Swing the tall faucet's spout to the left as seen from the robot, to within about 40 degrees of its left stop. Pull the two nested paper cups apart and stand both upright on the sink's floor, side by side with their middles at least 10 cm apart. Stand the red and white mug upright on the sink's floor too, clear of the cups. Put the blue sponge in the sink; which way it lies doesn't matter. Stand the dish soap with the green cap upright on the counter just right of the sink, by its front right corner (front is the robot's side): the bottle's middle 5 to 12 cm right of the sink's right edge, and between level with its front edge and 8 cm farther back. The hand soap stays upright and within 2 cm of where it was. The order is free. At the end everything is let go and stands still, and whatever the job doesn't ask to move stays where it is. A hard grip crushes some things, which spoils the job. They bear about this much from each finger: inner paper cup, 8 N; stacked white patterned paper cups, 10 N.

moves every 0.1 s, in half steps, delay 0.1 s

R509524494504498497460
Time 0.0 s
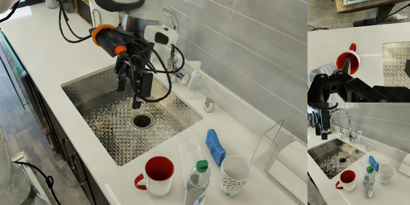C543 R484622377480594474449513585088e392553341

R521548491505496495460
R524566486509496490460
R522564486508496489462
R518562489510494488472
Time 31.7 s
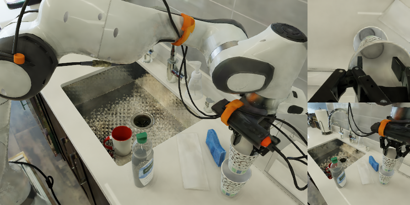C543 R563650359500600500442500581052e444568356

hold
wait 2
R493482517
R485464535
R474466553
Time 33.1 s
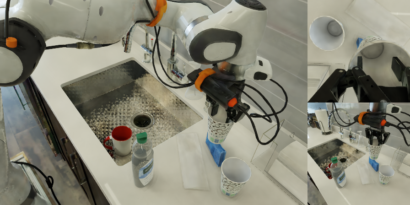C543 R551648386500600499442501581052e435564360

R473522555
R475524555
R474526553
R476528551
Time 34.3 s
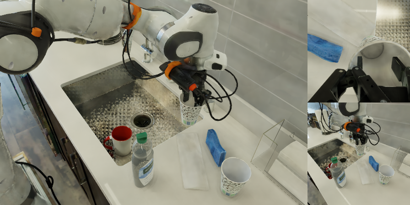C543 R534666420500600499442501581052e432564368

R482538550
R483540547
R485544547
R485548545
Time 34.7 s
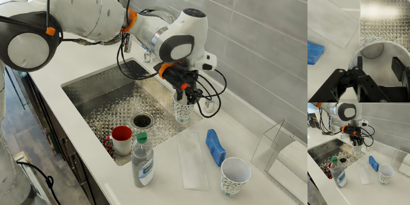C543 R529675432500600499442501581052e434567373

R487548543
R490552536
R491554534
R494560527
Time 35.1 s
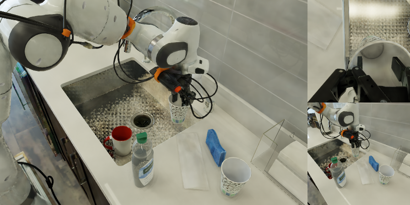C543 R526685439500600499442501581052e437570377

R494562525
R497562521
R497564519
R498564514
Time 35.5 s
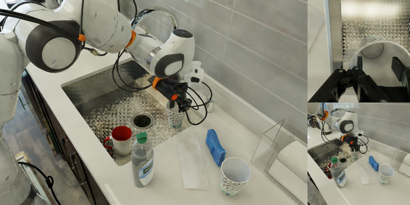C543 R525698444500600499442501581052e440575382

R498566512
R499560508
R501550506
R503538506
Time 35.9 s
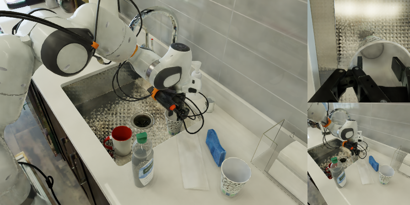C543 R524711445500600499442501581052e444581386

R503530506
R501526504
R501522504
R501518504
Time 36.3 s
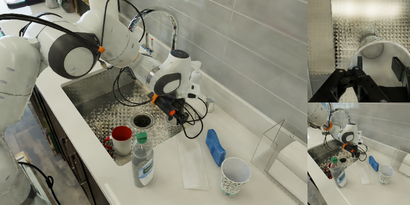C543 R524718446500600499442501581052e446584388

R503514504
R502514502
R500514502
R501516504
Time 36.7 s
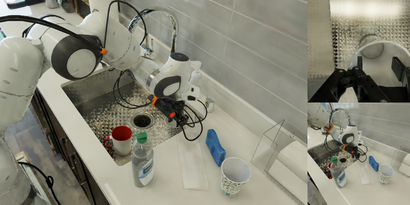C543 R524720446500600499442501581052e447586389

R501512504
R502506502
hold
R500500502502500500490
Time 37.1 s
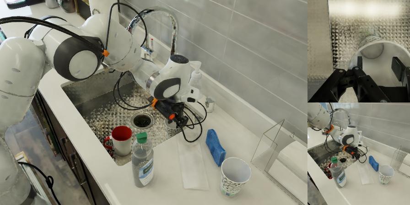C543 R524722446500600499442501581052e448587389

R500500502502500500490
R498500502500500502493
hold
hold
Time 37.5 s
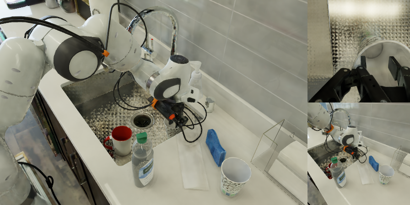C543 R524722446500600499442501581042e448587389

R500500500
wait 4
R500468500
R500438500
R505406481500500500510
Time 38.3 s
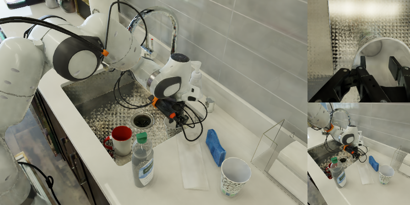C543 R525718446500600499442500581043e447585388

R510400464498500500510
R523412440498500500507
R525420429
R530428420
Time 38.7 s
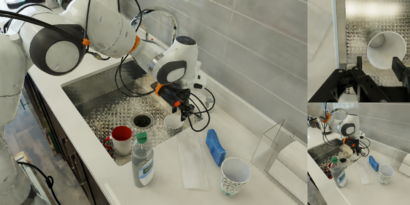C543 R528698438500600499442500581053e442575380

R530430420
R532430422
R531432420
R530434424
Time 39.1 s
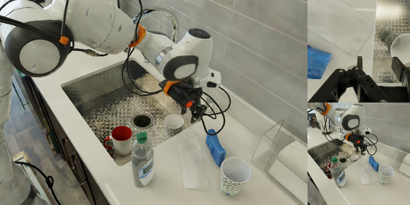C543 R535683421500600500442500581052e438569372

R529436430
R527452441
R525466443
R525478443
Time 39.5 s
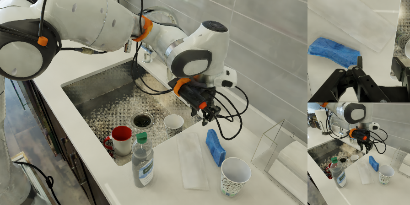C543 R542671407500600499442501581052e436566366

R525480441
R525482439
R525486441
R525488441
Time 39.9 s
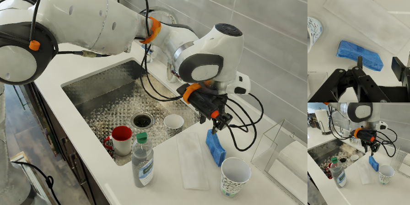C543 R547667394500600499442501581052e437565362

R527490441
R526490439
R528492439
R526494439
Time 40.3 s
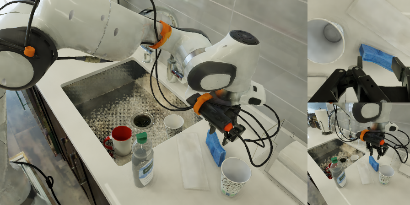C543 R553665381500600499442501581052e439566360

R527496441
R515498467
R514500471
R515502469
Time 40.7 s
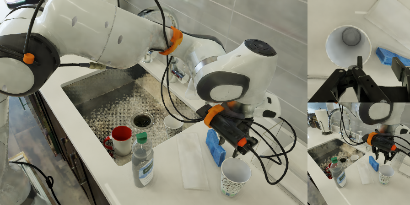C543 R557664370500600499442501581052e442568357

R520504458
R510502476
R506504489
R506508487
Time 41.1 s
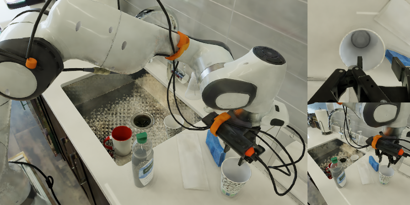C543 R560665364500600499442501581052e444569356

R507510481
R508508485
R506504489
R506506489
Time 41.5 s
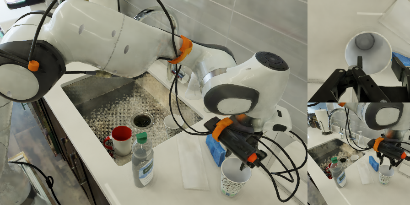C543 R561667361500600499442501581052e446570356

R508506487
R506506489
R505502493
hold
